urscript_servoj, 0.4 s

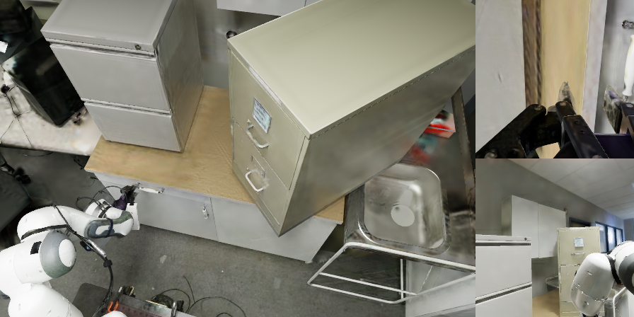R joints 54 25 -28 -133 -147 141 85, 593 199 46, 91 0 -42, -42 -3 -91, 37. Camera 96 -424 1420, 49 14 -86, 28 -96 0
servoj([0.9349, 0.4398, -0.4858, -2.3160, -2.5672, 2.4679, 1.4864])
rq_move(146)

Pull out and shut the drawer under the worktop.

servoj([0.8793, 0.5324, -0.4320, -2.3077, -2.5663, 2.4772, 1.5645])
rq_move(144)
